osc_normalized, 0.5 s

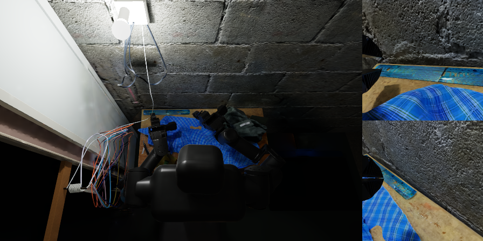R 478 -30 143, 56 48 -68, -52 -44 -73, 0. L 500 256 67, 77 28 -58, -60 0 -80, 17. Camera -36 55 1306, 37 0 -93, -1 -100 -1

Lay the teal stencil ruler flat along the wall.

[0.000, 0.000, 0.000, 0.000, 0.000, 0.000, 1.00, -0.038, -0.083, 0.173, 0.000, 0.000, 0.000, 0.62]
